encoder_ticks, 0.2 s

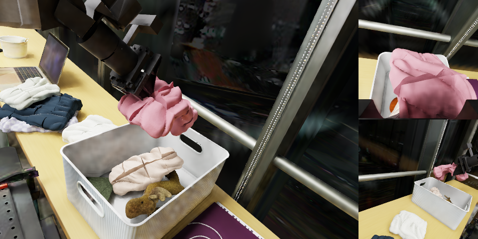R joints 1 122 126 -41 0 -13, 570 5 309, 80 2 -60, 16 -97 18, 40. Camera 310 -412 551, 59 64 -48, 79 -57 21
2065,3438,3480,1586,2049,1900,40

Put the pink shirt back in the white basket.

2050,3507,3508,1573,2059,1903,0
